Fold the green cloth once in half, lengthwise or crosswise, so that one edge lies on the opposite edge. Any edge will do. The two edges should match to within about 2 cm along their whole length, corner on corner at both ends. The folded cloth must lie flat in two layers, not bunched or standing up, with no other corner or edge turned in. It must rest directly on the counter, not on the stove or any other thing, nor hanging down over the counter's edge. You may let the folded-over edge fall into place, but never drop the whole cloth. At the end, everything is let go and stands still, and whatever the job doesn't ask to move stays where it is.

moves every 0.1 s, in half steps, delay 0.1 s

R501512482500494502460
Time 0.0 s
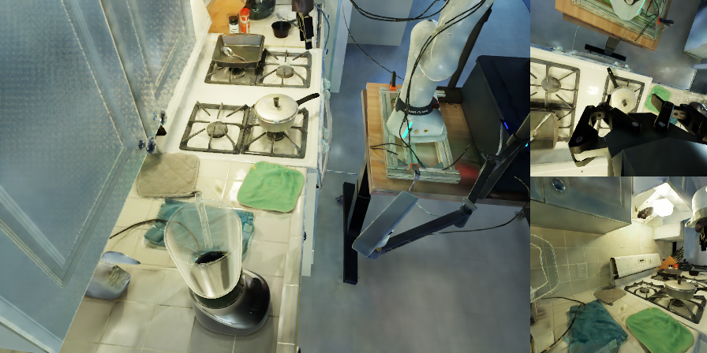C550 R532670532514597479512477403085e639584526

R502522465503488506460
R498542427506476511460
R495558397507466515462
R488566368509456519472
R480570357510452521482
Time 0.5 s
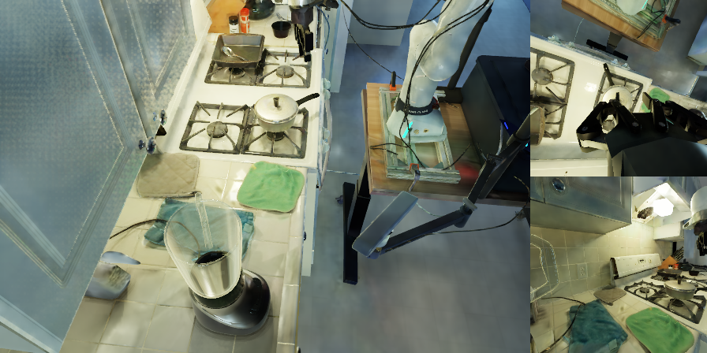C550 R531677522513598483524481405047e639584525

R467568353512448520492
R456568357511448518500
R441568364515446516500
R429570368517446515500
R417570370514446512500
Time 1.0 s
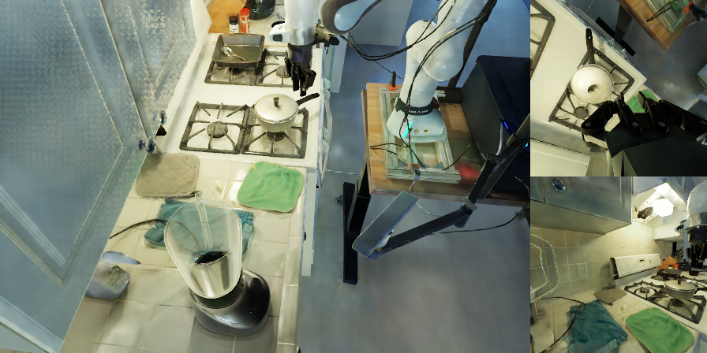C550 R525689494504600493554492417034e633584522

R405568370512446508500
R393568372509446505500
R385572373505446503500
R378578376502446502500
R372582379502446500500
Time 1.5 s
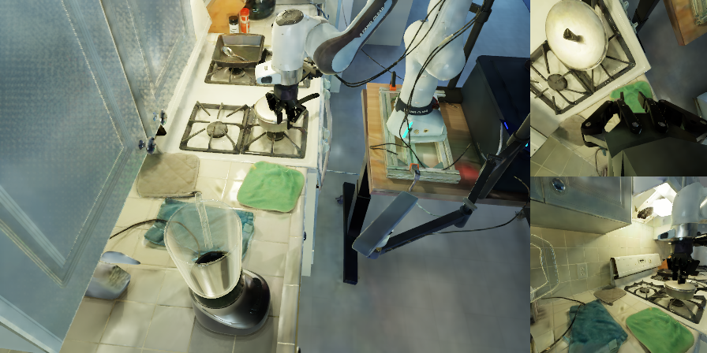C550 R512702470500600499579499439034e612588515

R375584393502448500500
R376584403502452500500
R390574425502464500500
R403564441502474502500
R426544460502484502500
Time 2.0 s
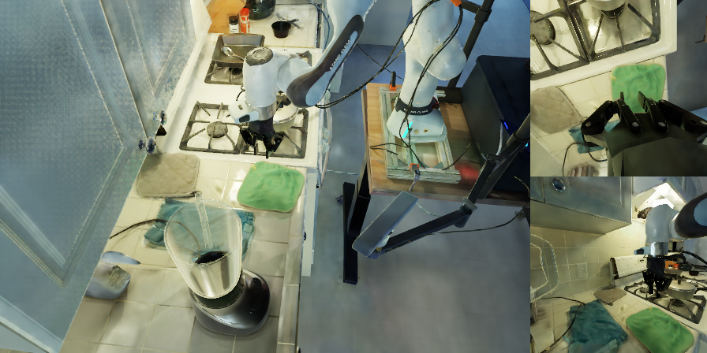C550 R494718453501600499593499463034e588599507

R445528473502490502500
R462510482502494502500
R474498488
R481494493
R487492496
